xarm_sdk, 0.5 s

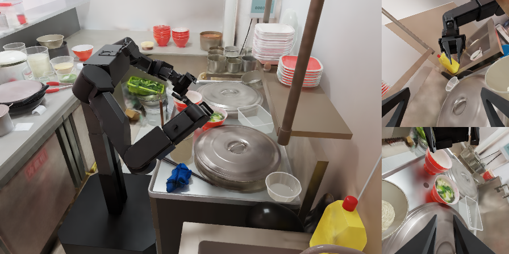R 422 -82 278, -10 91 -39, 68 35 64, 21. L 349 74 301, 44 -90 8, -56 -34 -75, 98. Camera 500 -1114 903, -9 82 -56, 99 11 0
right.set_servo_cartesian([421.9, -82.1, 278.0, 121.5, -41.0, 164.3])
right.set_gripper_position(182)
left.set_servo_cartesian([349.2, 74.1, 301.0, -84.0, -40.6, -157.8])
left.set_gripper_position(833)

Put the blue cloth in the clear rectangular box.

right.set_servo_cartesian([432.2, -223.0, 237.1, 149.7, -43.9, 123.8])
right.set_gripper_position(601)
left.set_servo_cartesian([349.3, 74.2, 301.1, -84.0, -40.6, -157.8])
left.set_gripper_position(847)
